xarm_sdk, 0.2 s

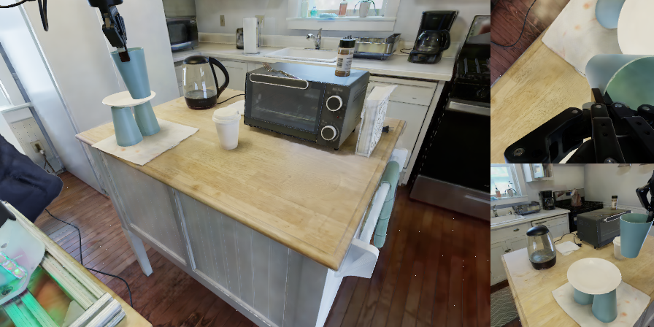R 430 84 302, 13 6 -99, 71 69 13, 3. Camera 11 -564 405, 70 47 -53, 54 -84 -3
arm.set_servo_cartesian([429.8, 84.5, 301.6, 172.3, 2.6, 134.1])
arm.set_gripper_position(26)

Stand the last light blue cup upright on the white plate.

arm.set_servo_cartesian([458.6, 160.7, 318.5, 172.6, 0.3, 135.7])
arm.set_gripper_position(0)
